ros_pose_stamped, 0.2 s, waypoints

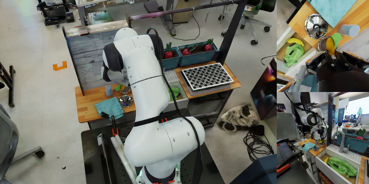R 662 31 61, 15 1 -99, 60 80 9, 23. Camera -274 148 1166, 60 -14 -79, -22 -98 0
pose: {position: {x: 0.6618, y: 0.0307, z: 0.0612}, orientation: {x: 0.318, y: 0.945, z: 0.026, w: 0.069}}
gripper: {position: 0.0226}

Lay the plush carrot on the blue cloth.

pose: {position: {x: 0.5990, y: 0.0811, z: 0.0841}, orientation: {x: 0.326, y: 0.943, z: 0.021, w: 0.068}}
gripper: {position: 0.0000}
